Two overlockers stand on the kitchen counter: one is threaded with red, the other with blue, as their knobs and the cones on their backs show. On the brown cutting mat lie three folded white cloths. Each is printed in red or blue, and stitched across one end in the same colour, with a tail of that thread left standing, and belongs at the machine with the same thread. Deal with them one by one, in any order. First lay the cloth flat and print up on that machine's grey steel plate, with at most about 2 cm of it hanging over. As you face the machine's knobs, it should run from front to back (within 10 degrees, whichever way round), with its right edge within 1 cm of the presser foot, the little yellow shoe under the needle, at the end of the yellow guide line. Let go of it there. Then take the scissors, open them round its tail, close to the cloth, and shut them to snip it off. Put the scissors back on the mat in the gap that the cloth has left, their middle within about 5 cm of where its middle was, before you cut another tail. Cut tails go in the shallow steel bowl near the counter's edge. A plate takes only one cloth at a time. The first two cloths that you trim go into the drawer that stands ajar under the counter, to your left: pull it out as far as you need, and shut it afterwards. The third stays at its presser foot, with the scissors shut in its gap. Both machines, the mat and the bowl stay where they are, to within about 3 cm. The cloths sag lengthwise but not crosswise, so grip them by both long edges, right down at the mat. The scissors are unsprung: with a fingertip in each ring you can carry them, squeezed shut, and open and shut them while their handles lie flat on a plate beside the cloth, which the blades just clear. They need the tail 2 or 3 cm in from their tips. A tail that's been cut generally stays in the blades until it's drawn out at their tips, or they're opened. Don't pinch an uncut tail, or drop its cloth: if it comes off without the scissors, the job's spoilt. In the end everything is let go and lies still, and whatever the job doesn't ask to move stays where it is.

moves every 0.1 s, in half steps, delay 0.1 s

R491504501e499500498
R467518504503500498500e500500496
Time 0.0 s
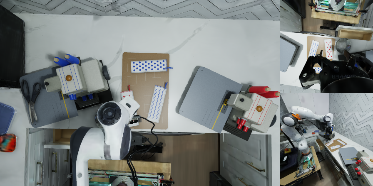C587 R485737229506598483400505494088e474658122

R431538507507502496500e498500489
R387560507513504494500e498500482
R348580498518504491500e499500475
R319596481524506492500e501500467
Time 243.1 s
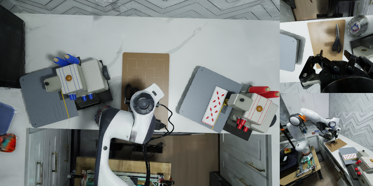C587 R504749251500600500401500512088e475660136

hold
hold
hold
hold
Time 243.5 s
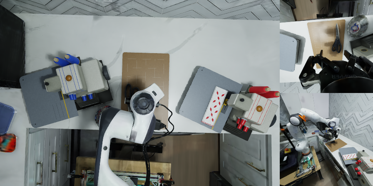C587 R504749251500600500401500512088e475660136

hold
hold
hold
hold
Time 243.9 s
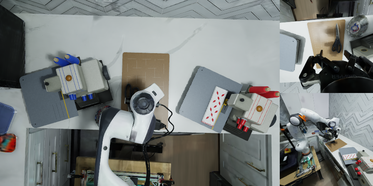C587 R504749251500600500401500512088e475660136

done
